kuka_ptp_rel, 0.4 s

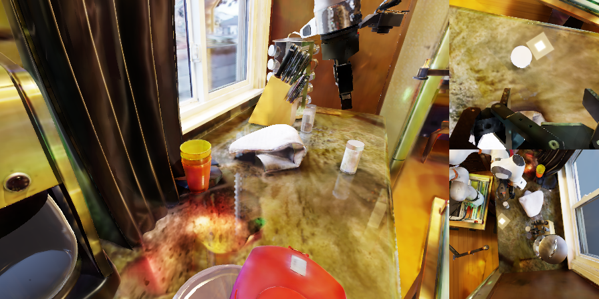R joints 4 -22 1 -136 -7 100 -16, 365 0 214, -26 -16 -95, -40 92 -5, 87. Camera 207 594 376, 61 -63 -48, -72 -69 -1

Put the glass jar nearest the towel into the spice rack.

PTP_REL {A1 -0.76, A2 2.92, A3 -0.70, A4 -1.81, A5 -2.76, A6 -0.34, A7 -2.71}
